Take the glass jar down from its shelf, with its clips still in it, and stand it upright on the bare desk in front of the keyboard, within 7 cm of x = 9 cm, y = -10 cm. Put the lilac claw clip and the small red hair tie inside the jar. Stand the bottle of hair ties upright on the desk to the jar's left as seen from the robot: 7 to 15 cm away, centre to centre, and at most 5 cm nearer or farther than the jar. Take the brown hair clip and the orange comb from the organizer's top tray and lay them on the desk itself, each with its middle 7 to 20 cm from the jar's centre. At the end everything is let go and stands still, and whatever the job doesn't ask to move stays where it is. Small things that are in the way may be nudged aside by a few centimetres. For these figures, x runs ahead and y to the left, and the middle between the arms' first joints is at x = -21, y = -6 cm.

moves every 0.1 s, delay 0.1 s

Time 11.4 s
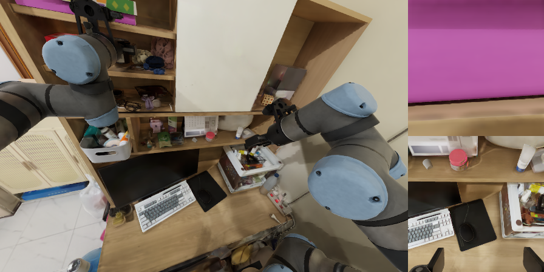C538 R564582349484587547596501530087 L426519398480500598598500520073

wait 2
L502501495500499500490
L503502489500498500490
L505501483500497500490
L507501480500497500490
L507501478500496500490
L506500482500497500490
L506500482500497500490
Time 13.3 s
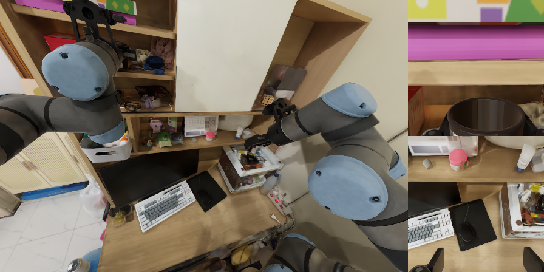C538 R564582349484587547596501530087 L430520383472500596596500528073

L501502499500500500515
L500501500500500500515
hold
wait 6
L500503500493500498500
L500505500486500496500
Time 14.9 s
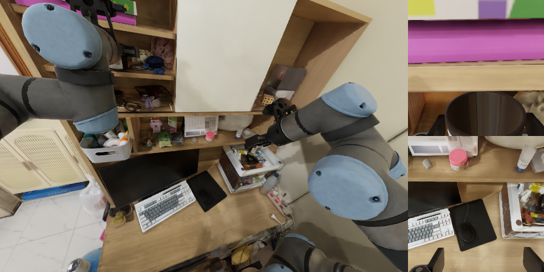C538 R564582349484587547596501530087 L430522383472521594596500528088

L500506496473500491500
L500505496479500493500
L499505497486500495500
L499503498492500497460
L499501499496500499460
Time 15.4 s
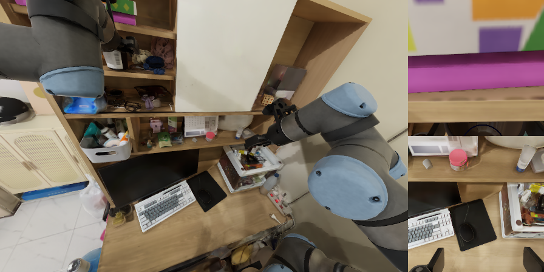C538 R564582349484587547596501530087 L430524382475545586596500528088

L499500499498500500460
hold
L499500500500500500460
L499500500500500500460
L499500500501500500460
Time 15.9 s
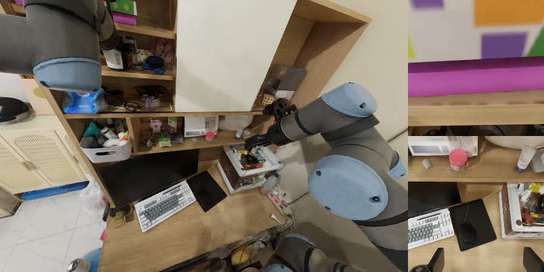C538 R564582349484587547596501530087 L430524382475547584596500528072

L500500500501500500460
hold
hold
hold
hold
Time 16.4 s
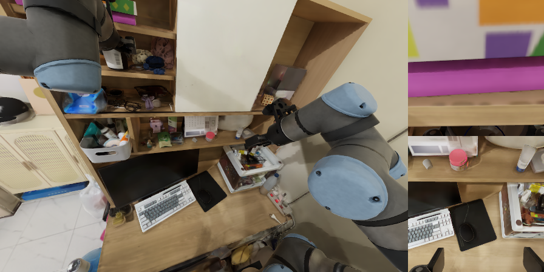C538 R564582349484587547596501530087 L430524382475547585596500528072

L501497500
L501495500
L501492498
L502488495
L502490494
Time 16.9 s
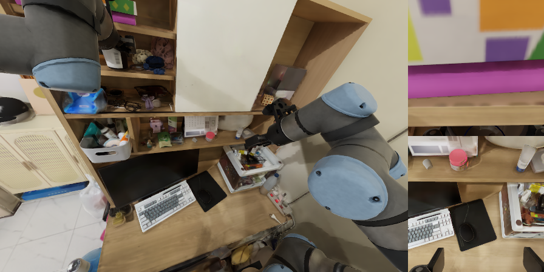C538 R564582349484587547596501530087 L430524382475547585596500528072

L503492494
L503494493
L502495494
L502496495
L502498495
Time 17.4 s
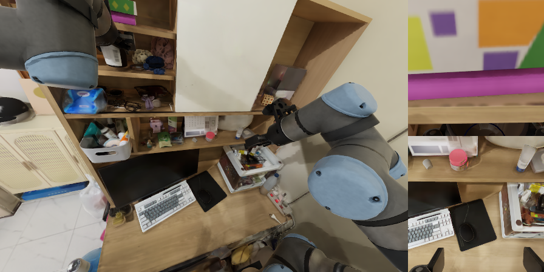C538 R564582349484587547596501530087 L430522380475547585596500528072

L502499496
L502499496
L502499496
L502498496
L502498495
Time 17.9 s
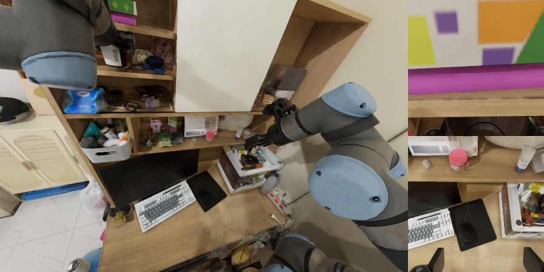C538 R564582349484587547596501530087 L431521379475547585596500528072

L502498495
L502498495
L501499496
L501499497
L501499498
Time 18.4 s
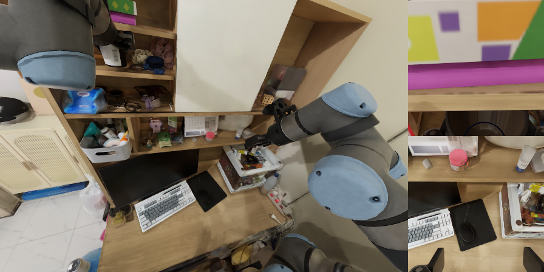C538 R564582349484587547596501530087 L431521377475547585596500528072

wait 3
L505499495
L518498482502502502490
L537498462505506504490
L556501439509509506490
L570506417512512507490
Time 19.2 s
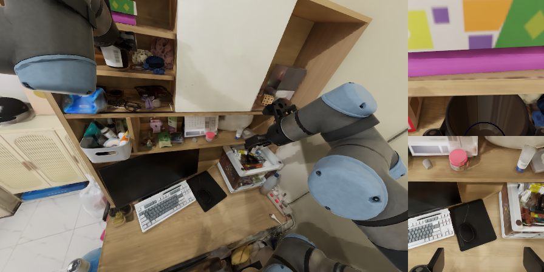C538 R564582349484587547596501530087 L437521371477544587597501526072

L576512400514514508490
L559512418511511506490
L556518414512511506490
L549522415511511506490
L544524418511510505490
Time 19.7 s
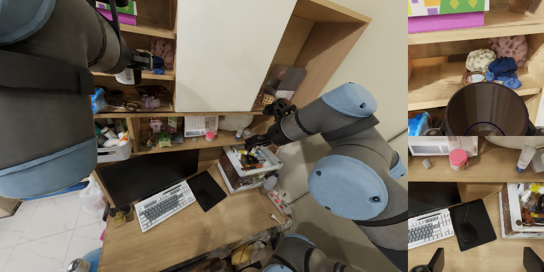C538 R564582349484587547596501530087 L456524345485531594599505514072

L534522432509509504490
L523516453506506503490
L513510472504504502490
L506506486502502501490
L503503493
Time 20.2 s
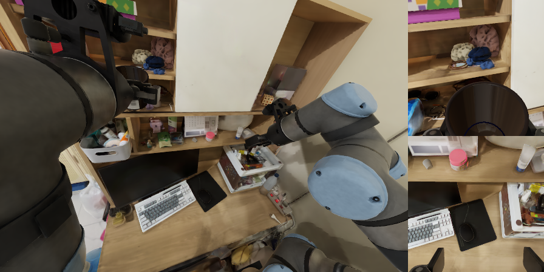C538 R564582349484587547596501530087 L464529329491524597599507507072

L501501497
hold
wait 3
L501503504
L503512513499499499490
L506526526497498497490
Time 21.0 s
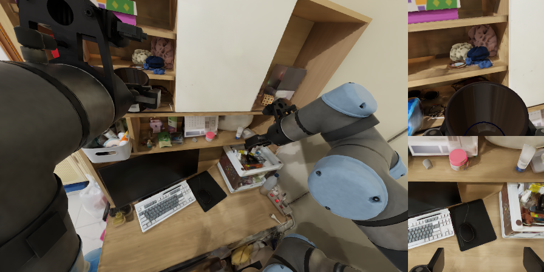C538 R564582349484587547596501530087 L464529328492523597599508507072

L511544542495497495490
L518564557493496494490
L525586569492494492490
L533608576490493492490
L528590560492494493490
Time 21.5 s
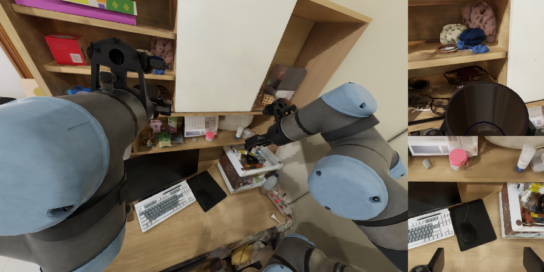C538 R564582349484587547596501530087 L469544341490529595599503509072

L535607559491493493490
L541626556491492493490
L534604543493494494490
L541627540492493494490
L531596527494494496490
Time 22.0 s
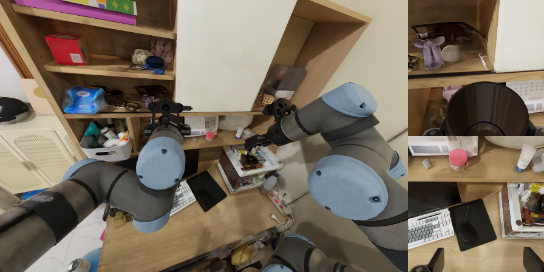C538 R564582349484587547596501530087 L481580360486539591598497517072

L539621523493493496490
L545646516492491496490
L537623510494493497490
L541645499493491498490
L529608495495494499490
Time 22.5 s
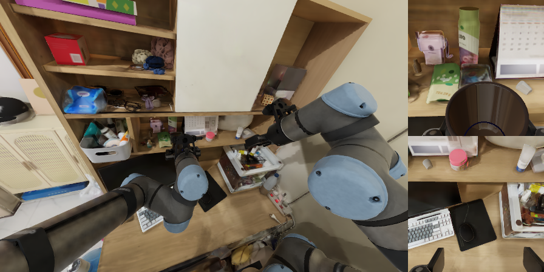C538 R564582349484587547596501530087 L493617366481546586597494525072

L532630484495492499490
L523598485497494500490
L525622473497493500490
L524639458497492501490
L518615463498493501490
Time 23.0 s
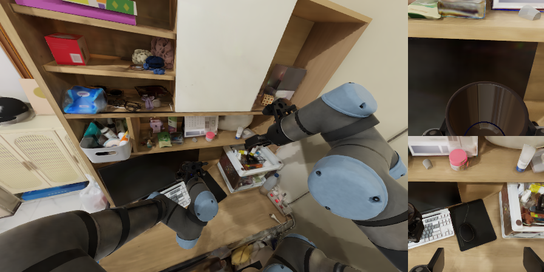C538 R564582349484587547596501530087 L501652361475550583595495532072

L515626449498492501490
L508628438499492502490
L504601448499494502490
L499604439500494502490
L493600434501494503490
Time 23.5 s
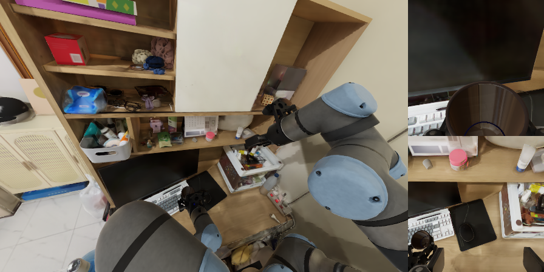C538 R564582349484587547596501530087 L505686347469551580592497538072

L488599428502494503490
L484593427502495504490
L481580432502496503490
L482563443502497503490
L485544457502498502490
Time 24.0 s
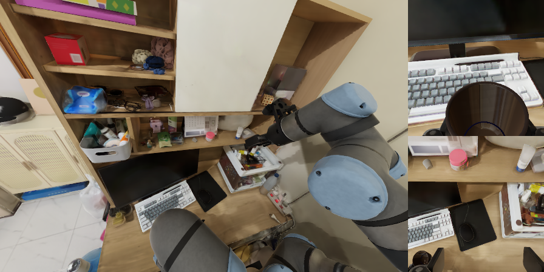C538 R564582349484587547596501530087 L501714327463549579590499543072

L489528472
L493516484
L496508491
L498504496
L499502498
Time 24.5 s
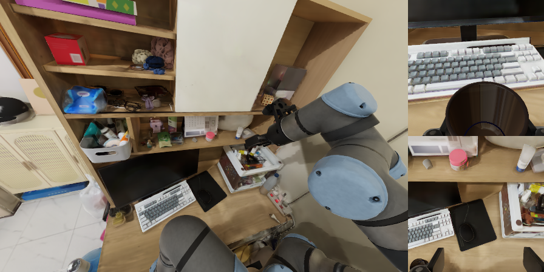C538 R564582349484587547596501530087 L498722318461547579590500544072

L499501499
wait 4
L500506501
L500512501
L500518501
L500522501
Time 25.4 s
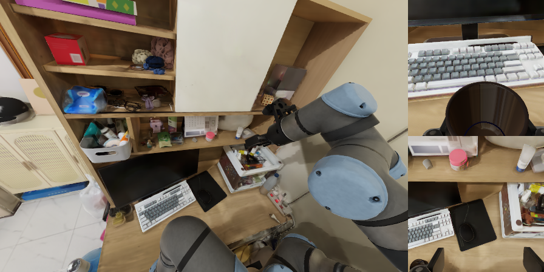C538 R564582349484587547596501530087 L498724318461547579590500544072

L500520500
L500518500
L500513500500500500517
L500508501500500500517
L500505501500500500517
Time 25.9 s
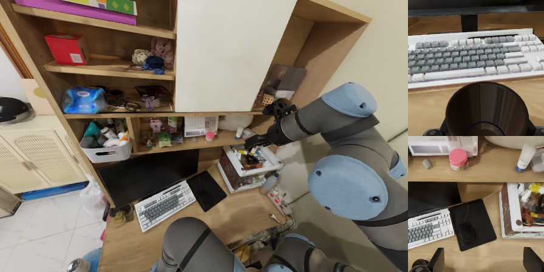C538 R564582349484587547596501530087 L498730318461547579590500544072

L500502501500500500517
L500501501500500500516
hold
hold
hold
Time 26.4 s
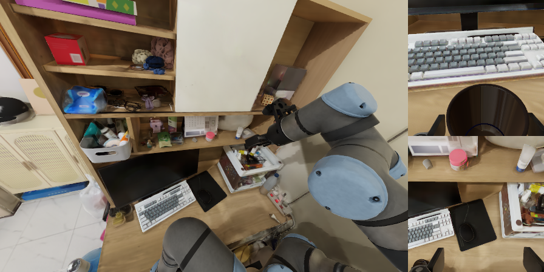C538 R564582349484587547596501530087 L498730318461547579590500544088

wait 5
L500494499
L500488499
L500482499
L501478500
L501476500
L501475500
L501474500
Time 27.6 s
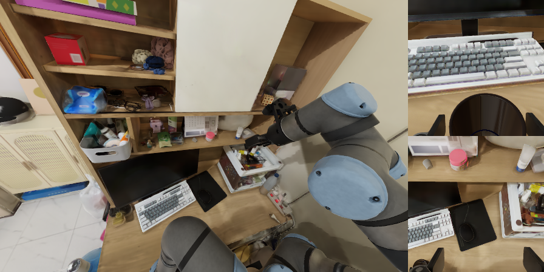C538 R564582349484587547596501530087 L498726318461547579590500544088

L501479500
L501478500500500500460
L501478500500500500460
L501483500500500500460
L501487500
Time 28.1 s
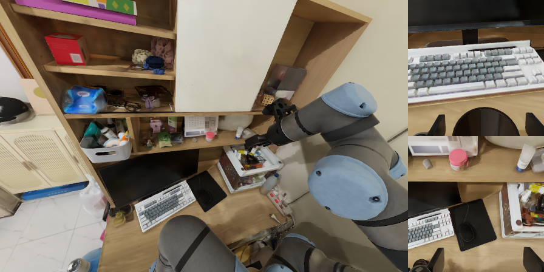C538 R564582349484587547596501530087 L498719318461547579590500544083

L500492500500500500460
L500495500500500500468
L500497500500500500482
L500498500500500500484
L501499500500500500490
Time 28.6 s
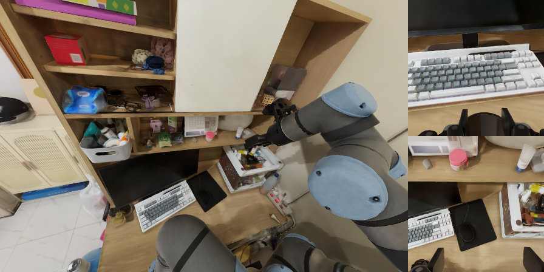C538 R564582349484587547596501530087 L498717318461547579590500544034

hold
hold
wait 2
L499494506501499500500
L495477523502497500500
L486451548503494501500
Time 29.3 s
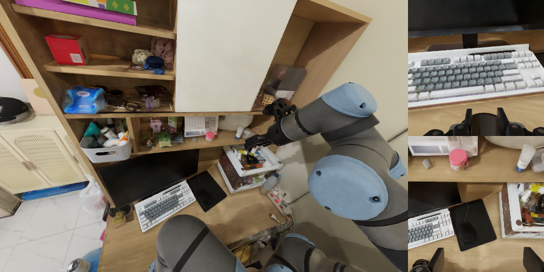C538 R564582349484587547596501530087 L498716318461547579590500545032

L472418575504491502500
L474427566504492502500
L458401581505490503500
L465423560504492502500
L445395572505489503500
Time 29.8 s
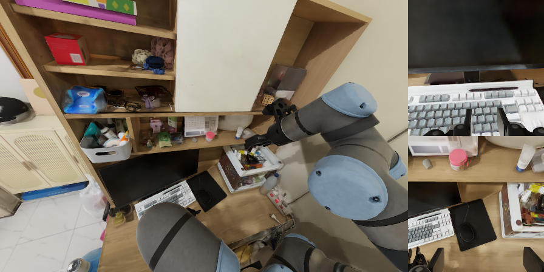C538 R564582349484587547596501530087 L491693339453543577585499552032

L455418554504492502500
L434388563505489504500
L446412546504492503500
L426385550505489504500
L441411535504491503500
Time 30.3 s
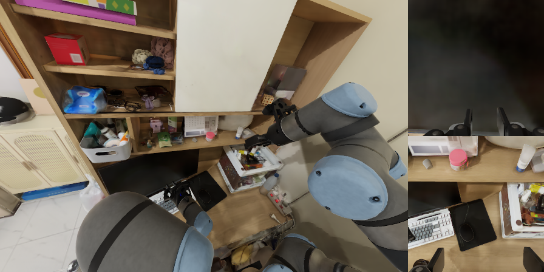C538 R564582349484587547596501530087 L477667355445538575580499559032

L424390534504489504500
L441416523503492504500
L430403520503491504500
L429403514503491505500
L437415509503492504500
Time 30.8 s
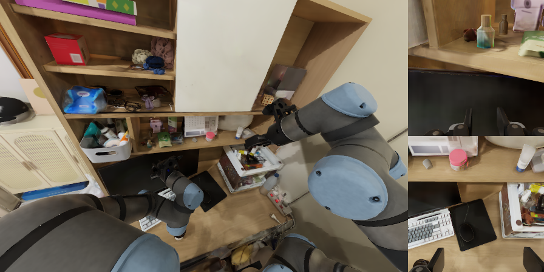C538 R564582349484587547596501530087 L456635366436532570574500568032

L454438505502494503500
L471462502501496502500
L481477501
L482479501
L487485501
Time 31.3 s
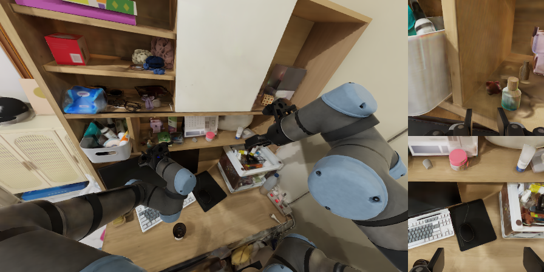C538 R564582349484587547596501530087 L446622367432530567571500571031

L492492500
L496496500
L498498500
hold
hold
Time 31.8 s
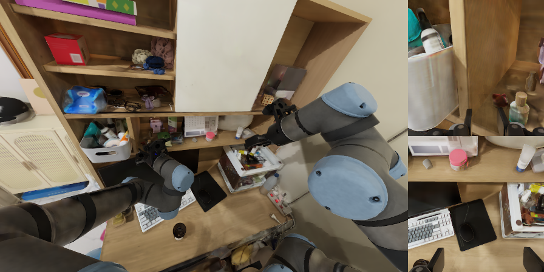C538 R564582349484587547596501530087 L444620367431529567570500572031

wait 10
L497502505
L495504511
L493505516
L491506519
L492505519
L493504518
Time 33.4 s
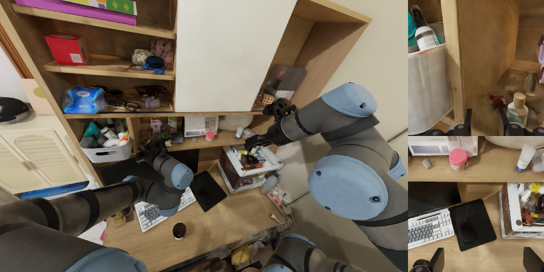C538 R564582349484587547596501530087 L443621370432529567570500571031

L494503517
L495502517
L495502516
L495501516
L495501515
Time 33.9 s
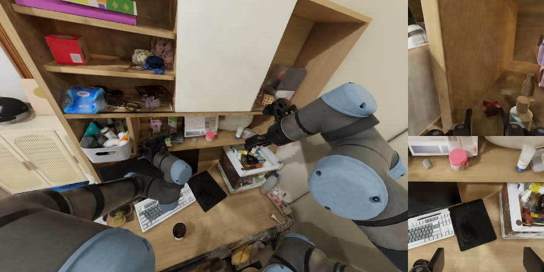C538 R564582349484587547596501530087 L442622375432529567570500571031

L495501514
L495500513
L495500512
L495500509
L496501506
